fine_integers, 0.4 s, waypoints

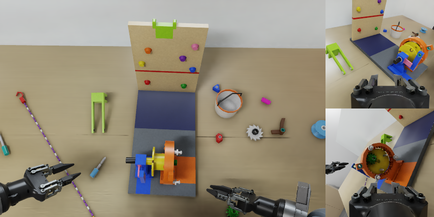R 293 -140 108, 37 88 -30, 44 -45 -78, 31. L 333 247 169, 48 -68 -56, -72 -67 20, 36. Camera 152 1 913, 45 0 -90, 0 -100 0
29294,-13973,10810,-19249,-2139,-6896,3149,33263,24690,16934,22367,-8322,10431,3605

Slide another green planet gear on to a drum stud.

26696,-18571,9451,-21103,-7965,-6685,3200,33257,24691,16927,22367,-8295,10404,3598
